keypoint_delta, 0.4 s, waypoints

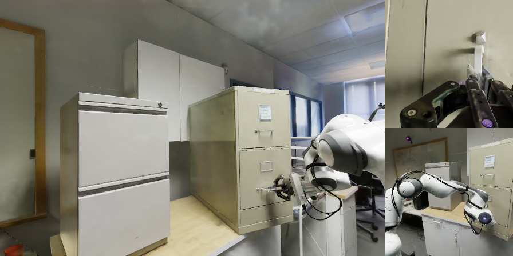R 413 316 1010, -69 32 65, -13 -94 32, 12. Camera 536, 0 -2 100, 100 2 0

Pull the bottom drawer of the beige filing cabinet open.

R535495409496488503500509496
